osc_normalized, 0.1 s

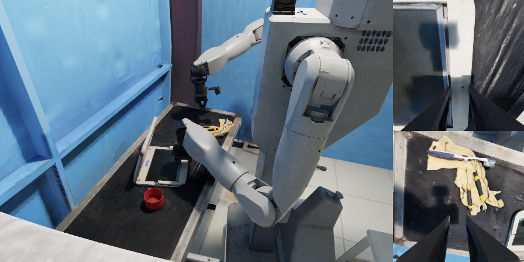R 372 -355 134, -14 -1 -99, -5 100 0, 28. L 415 -2 23, 4 -9 -99, -100 -6 -3, 32. Camera 234 882 824, 11 -82 -56, -99 -14 0

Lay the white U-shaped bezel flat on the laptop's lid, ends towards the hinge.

[0.000, 0.000, 0.000, 0.000, 0.000, 0.000, 0.35, -0.009, -0.004, -0.007, 0.000, 0.000, 0.000, -0.06]
